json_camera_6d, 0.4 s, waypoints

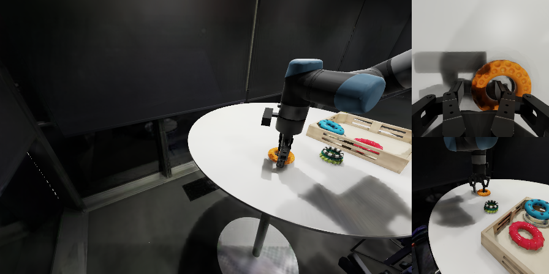R 254 71 555, 2 87 50, 39 -47 79, 47. Camera 364, -2 -87 -50
{"arm": {"position": [0.254, 0.071, 0.555], "rotation": [-0.919, -0.178, 0.353, 0.394, -0.467, 0.792], "gripper": 0.047}}

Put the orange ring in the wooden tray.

{"arm": {"position": [0.254, 0.071, 0.555], "rotation": [-0.919, -0.176, 0.352, 0.393, -0.468, 0.792], "gripper": 0.004}}
